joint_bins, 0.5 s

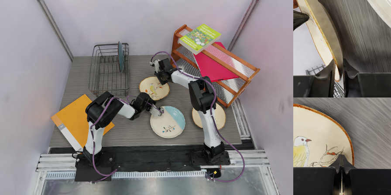R joints 25 131 98 -19 1 -13, 509 -79 33, 56 25 -79, 56 -81 14, 0. L joints -43 117 49 33 -7 87, 391 18 24, 67 -47 -58, -46 35 -82, 10. Camera -194 16 980, 52 1 -85, -2 -100 -2

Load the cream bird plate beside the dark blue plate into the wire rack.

126 126 137 118 126 126 0 127 112 129 111 127 128 0
